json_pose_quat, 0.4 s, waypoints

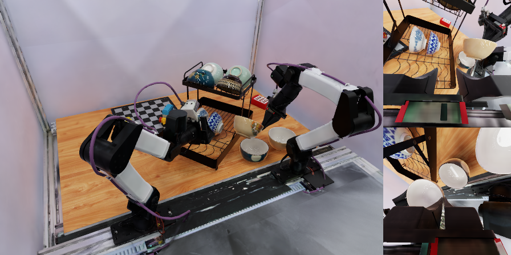R 134 -219 160, 22 40 -89, -62 -64 -45, 5. L 191 -3 154, 50 -85 -17, -79 -53 31, 51. Camera -548 381 775, 74 -33 -58, -40 -92 0
{"right": {"position": [0.134, -0.219, 0.160], "rotation": [0.233, -0.905, 0.354, -0.033], "gripper": 0.005}, "left": {"position": [0.191, -0.003, 0.154], "rotation": [0.404, 0.717, -0.268, 0.501], "gripper": 0.051}}

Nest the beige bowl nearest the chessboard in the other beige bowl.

{"right": {"position": [0.131, -0.345, 0.176], "rotation": [0.078, -0.917, 0.311, -0.239], "gripper": 0.000}, "left": {"position": [0.315, 0.013, 0.150], "rotation": [0.568, 0.748, -0.166, 0.302], "gripper": 0.050}}
